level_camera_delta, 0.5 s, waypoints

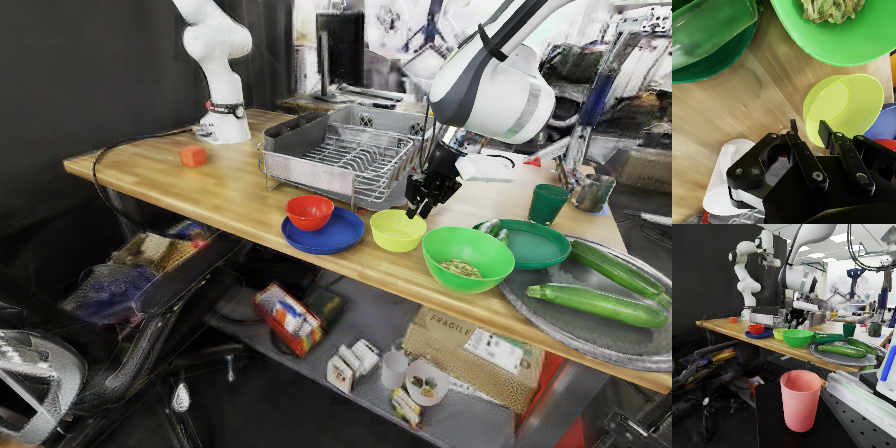R 190 357 618, -28 96 7, -87 -22 -44, 36. Camera 412, 2 53 84, 100 -3 0

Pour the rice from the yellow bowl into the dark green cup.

R520409486500500500499
